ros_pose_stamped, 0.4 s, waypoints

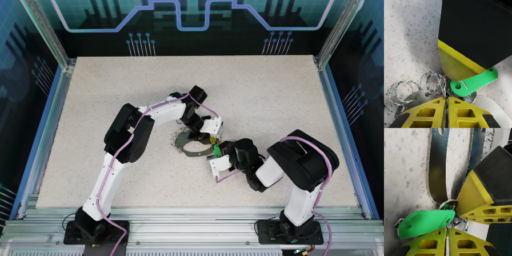R 306 -106 18, 71 46 -52, 46 25 85, 3. L 329 -74 19, -26 -61 -75, -92 39 1, 4. Camera -159 -2 953, 50 1 -86, 0 -100 -1
right_pose: {position: {x: 0.3064, y: -0.1056, z: 0.0181}, orientation: {x: 0.431, y: 0.759, z: 0.433, w: 0.225}}
right_gripper: {position: 0.0032}
left_pose: {position: {x: 0.3288, y: -0.0738, z: 0.0190}, orientation: {x: 0.520, y: -0.777, z: 0.193, w: 0.297}}
left_gripper: {position: 0.0037}

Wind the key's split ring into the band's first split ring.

right_pose: {position: {x: 0.3071, y: -0.1067, z: 0.0183}, orientation: {x: 0.430, y: 0.761, z: 0.432, w: 0.222}}
right_gripper: {position: 0.0000}
left_pose: {position: {x: 0.3300, y: -0.0770, z: 0.0238}, orientation: {x: 0.484, y: -0.748, z: 0.247, w: 0.380}}
left_gripper: {position: 0.0000}
